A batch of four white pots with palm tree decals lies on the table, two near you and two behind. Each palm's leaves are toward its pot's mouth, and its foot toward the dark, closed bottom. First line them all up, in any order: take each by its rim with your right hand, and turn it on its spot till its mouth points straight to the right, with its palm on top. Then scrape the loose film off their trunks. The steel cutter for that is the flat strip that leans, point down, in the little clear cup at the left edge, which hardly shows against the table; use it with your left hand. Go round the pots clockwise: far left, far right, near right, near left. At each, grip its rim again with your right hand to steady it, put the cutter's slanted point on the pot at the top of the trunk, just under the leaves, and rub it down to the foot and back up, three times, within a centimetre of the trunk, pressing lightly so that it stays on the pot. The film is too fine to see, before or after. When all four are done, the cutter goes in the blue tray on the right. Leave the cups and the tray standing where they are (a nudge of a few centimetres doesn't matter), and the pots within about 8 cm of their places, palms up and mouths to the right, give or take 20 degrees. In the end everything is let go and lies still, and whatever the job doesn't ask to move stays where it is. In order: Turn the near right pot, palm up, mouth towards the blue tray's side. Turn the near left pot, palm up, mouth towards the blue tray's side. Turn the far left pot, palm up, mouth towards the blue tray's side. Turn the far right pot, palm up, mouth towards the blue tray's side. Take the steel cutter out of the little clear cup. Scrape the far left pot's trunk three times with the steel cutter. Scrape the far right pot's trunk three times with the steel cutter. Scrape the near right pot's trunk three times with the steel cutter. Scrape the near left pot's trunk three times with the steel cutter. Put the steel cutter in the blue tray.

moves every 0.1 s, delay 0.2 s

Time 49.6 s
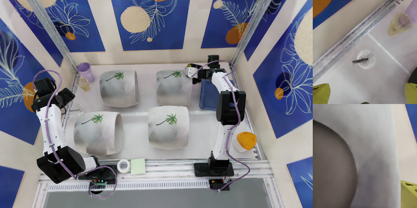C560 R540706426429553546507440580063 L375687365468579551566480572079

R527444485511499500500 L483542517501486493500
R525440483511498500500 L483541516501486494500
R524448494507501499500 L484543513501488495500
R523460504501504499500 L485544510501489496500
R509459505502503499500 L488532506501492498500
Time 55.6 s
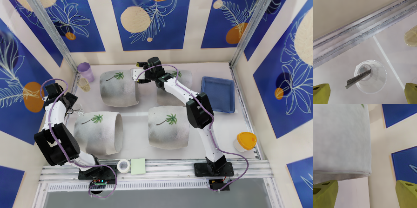C560 R465694422428541556507424565063 L368711373468583545547473584079

R502502500
R502503500
R502503500
R502503500
R501503500
R501503500
R501503499
R501502499
R501503499
R501502499
R501502499
R500502499
R501502499
R501502499 L502509501499498499500
R501502499 L503516503499497499500
R500502499 L504521504498496498500
R500502499 L503519504499496499500
L504518503499496500500
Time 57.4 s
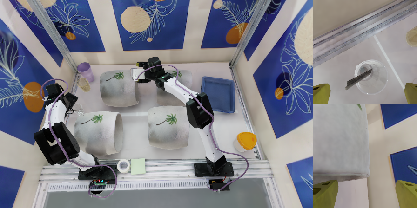C560 R465694422428541556507424565063 L368713373469584543545473585079

L504516503500496501500
L504517501499496501500
L503518500498496501500
L503518499498496501500
L503517499498497502500
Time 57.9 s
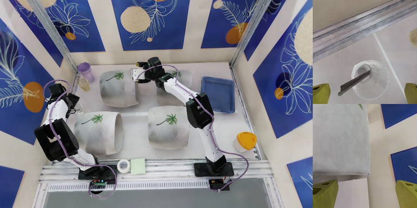C560 R465694422428541556507424565063 L369717375469585542542472587079

L503516499499497502500
L503514499499498502500
L502511498
L502509498
L502509497
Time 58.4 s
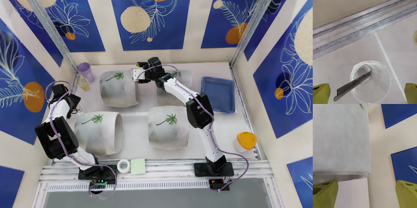C560 R465695422428541556507424565063 L369719376468585541540473588079

L502509497
L503510497
L502508497
L501504499
hold
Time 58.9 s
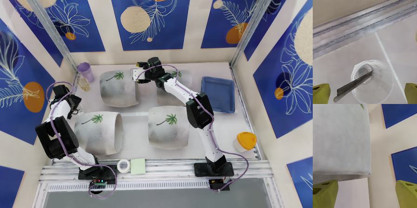C560 R465695422428541556507424565063 L370721375468586540540474588079

hold
hold
hold
hold
L501501499499500499460
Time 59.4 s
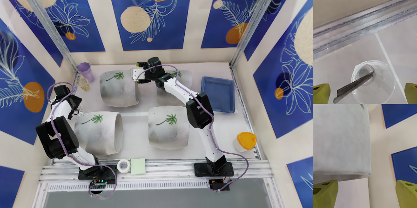C560 R465695422428541556507424565063 L369721375466585540539474588079

L500501499499500499460
L500501499499500499460
L501500499500500499460
L501499499500500500470
L501499500500500500493
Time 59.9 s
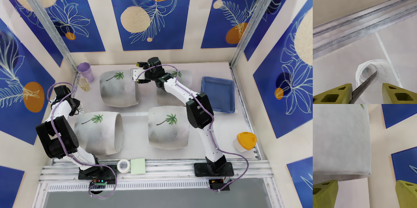C560 R465695422428541556507424565063 L369722375466585540539474588008

L501506491495500499500
L502507489494500498500
L502507490494500498500
L501492490495500499498
L501478489495500499498
L500455488496500499498
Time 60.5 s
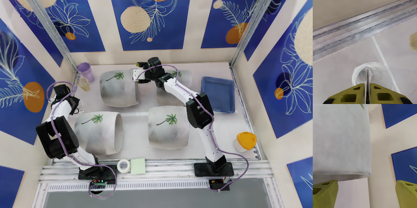C560 R465695422428541556507424565063 L369720377466584542539472588004

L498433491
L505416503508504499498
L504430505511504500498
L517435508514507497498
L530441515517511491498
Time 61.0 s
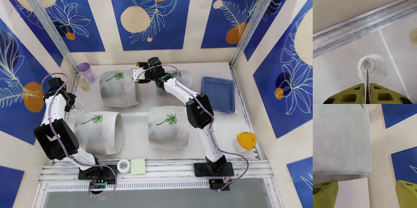C560 R465695422428541556507424565063 L370704374468587538539475589003

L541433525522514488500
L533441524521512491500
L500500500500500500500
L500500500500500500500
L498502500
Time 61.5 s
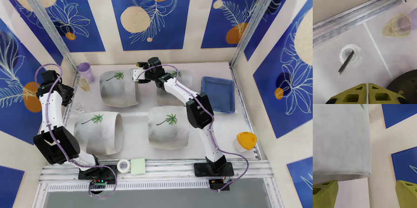C560 R465695422428541556507424565063 L378693376479586546543466584000

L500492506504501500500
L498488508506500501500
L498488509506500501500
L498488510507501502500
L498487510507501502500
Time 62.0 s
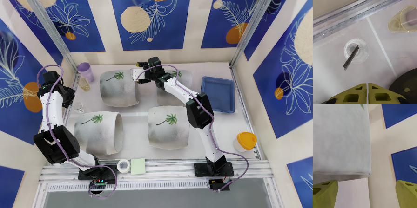C560 R465695422428541556507424565063 L378696374480589542543470585000

L498488510507500502500
L496489510507496502540
L495491510507492502540
L493495508506485503540
L492499507504480503532
L492503505504476504524
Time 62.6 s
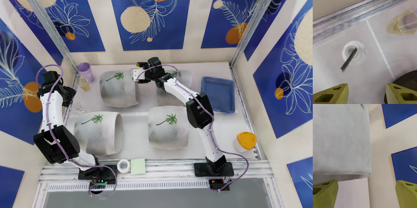C560 R465695422428541556507424565063 L377695376477587544538467586047

L489507503503474503509
L488512502502472503500
L487516501501471503500
L488518500501471503500
L488518499501471504500
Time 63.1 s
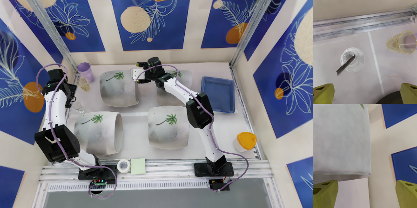C560 R465695422428541556507424565063 L375696377464585538514464592070

L490518497501471505500
L492520495501472505500
L494520494501478504500
L494519493500483504500
L494519494500488503500
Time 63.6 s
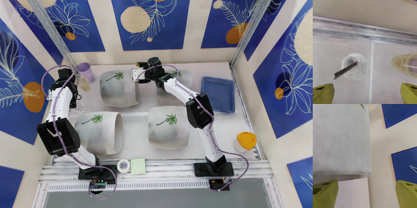C560 R465695422428541556507424565063 L374701378452583527487463592070

L496518496499491503500
L497518496498494503500
L498517497498495503500
L498517496498495503500
L498515497498496503500
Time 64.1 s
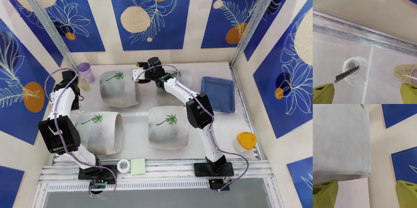C560 R465695422428541556507424565063 L373705377449583523479461590070

L498512497497497502500
L499510497497498502500
L499509496497498502500
L499508496497498502500
L498508496497498503500
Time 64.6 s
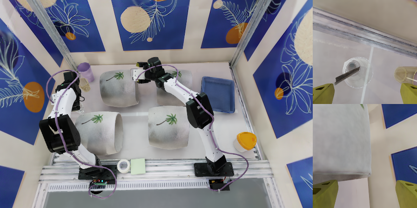C560 R465695422428541556507424565063 L373707377448582523477461589070

L499508496497499502500
L499506497
L499502498
hold
hold
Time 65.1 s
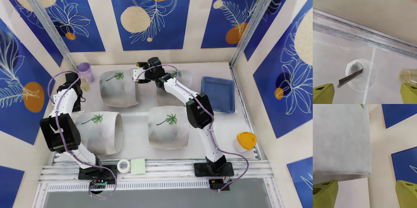C560 R465695422428541556507424565063 L373709376446582520476463590070

hold
hold
L503504493498497498500
L506508487496493495500
L505514490496494496500
L503520494495496496500
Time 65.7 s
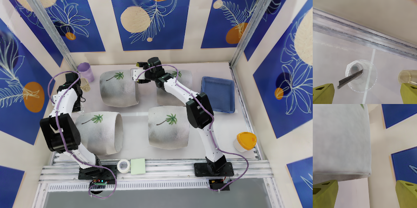C560 R465695422428541556507424565063 L373709376446582520474462589070

L502523499496498497500
L503523500496499498500
L503519503
L502511505
L501508505
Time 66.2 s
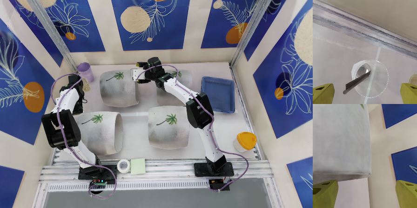C560 R465695422428541556507424565063 L374718375448584513470467590070

L500508504
L501509504
L501511504
L501508503
L501506502
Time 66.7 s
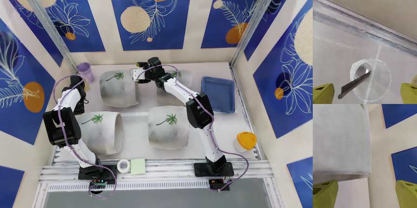C560 R465695422428541556507424565063 L374720377448584514470467589070

L501505502
L501504501
L501504500
L501503499
L501503499
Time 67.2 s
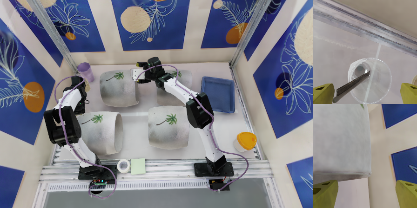C560 R465695422428541556507424565063 L374722377448584514470466589070

L502503499
L502502499
L501502499
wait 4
L500500499500500499460
L500500499500500499460
L500500499500500499460
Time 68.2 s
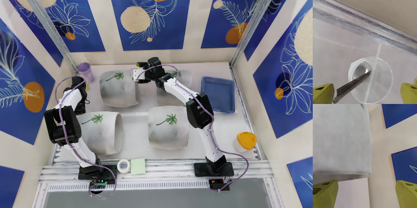C560 R465695422428541556507424565063 L374722377448584514470466589052

L500500499500500500469
L500500499500500500478
L501501498
L502502497
L502501497
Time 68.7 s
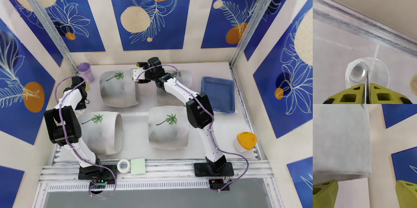C560 R465695422428541556507424565063 L373722378447583516469464588004

L502501497
L501501497
L501502497
L502501497
L501501497
L501501497
L501501497
L501501497
L501502497
L501501498
L502501498
L502501498
L501501498
L501501498
L501501498
L501501498
L501501498
L501501498
L501501498
L501488496
L502475495
L502454493
L500433498503501500498
L502419509512505501498
L500431515515504503498
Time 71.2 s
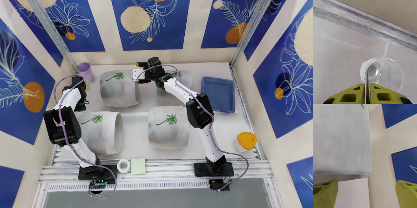C560 R465695422428541556507424565063 L376718372451587506469477592004

L504437516516508502498
L508447521517512501498
L514445529522517500498
L518440534526520500498
L520438537529522500498
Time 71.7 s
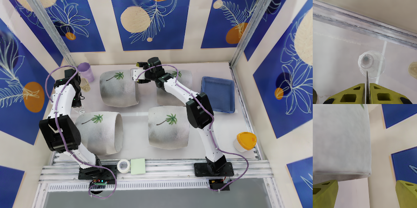C560 R465695422428541556507424565063 L380700371457588517479472594003

L520440539529523500498
L520440542530523500498
L521439544531523500498
L522437545533524500498
L515443542530517501498
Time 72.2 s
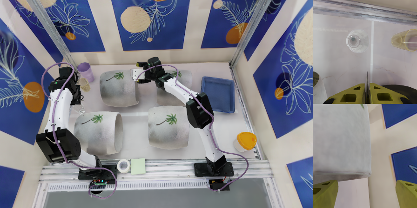C560 R465695422428541556507424565063 L388691374469588536498461592003

L515440542531517501498
L517438542532519501498
L513441540530515502498
L516436541532516502498
L519435542533518501498
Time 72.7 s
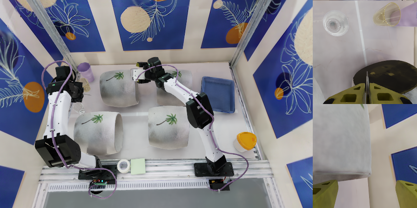C560 R465695422428541556507424565063 L396685378485584551514450586003

L515438540532515502498
L520436542533517501498
L524436544534519501498
L520439540532516502498
L524441541533518501498
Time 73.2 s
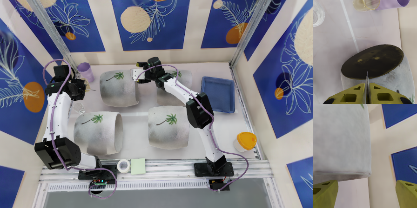C560 R465695422428541556507424565063 L402681383498579561524441577003

L526443542533519501498
L525445539531518500498
L531448538531520498498
L533452537530520497498
L532455536529519498498
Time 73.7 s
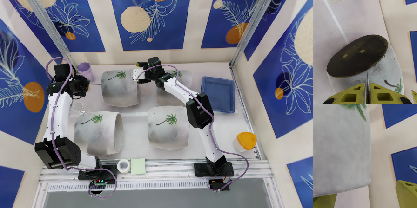C560 R465695422428541556507424565063 L408677388509572569534433566003

L534455534528519496498
L536458531527519495498
L538460530526520494498
L540462528525520494498
R498499499 L541464525523521493498
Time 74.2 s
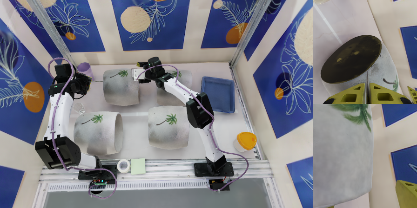C560 R466695423429542556507424565063 L408677392511566574539429558003

R498499498 L543466523522521493498
R498499498 L544470521520522493498
R498499499 L535474519518517495498
L517473519517510498498
L508473519516506500498
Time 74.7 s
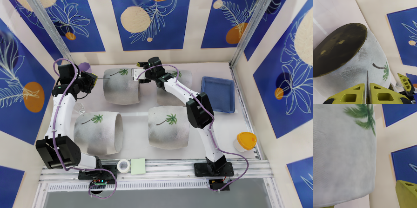C560 R466695423428542556507424565063 L418676394527559576542422546004

L505472519516504501498
L504472520516503502498
L503472520516503502498
L502472520516502502498
L500472519516501502498
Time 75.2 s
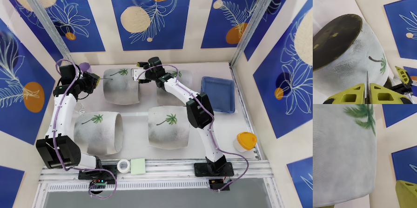C560 R466695422428541556507424565063 L420676394531558575542421544004

L498473517515501502498
L498475515514500502498
L498478512511500501498
L498482510509500501498
L498486507507500501498
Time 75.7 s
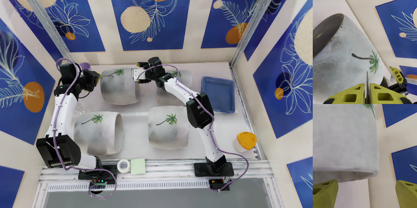C560 R466695422428541556507425565063 L421673397532553579543418537004

L498489505505500501498
L498493503503499500498
L499495501
L499497500
L499498500
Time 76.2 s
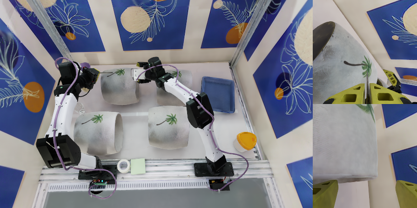C560 R466695422428541556507424565063 L421670399531548582544416532003

hold
hold
L499498499
L499498499
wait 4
R494507512497501500495 L500499501
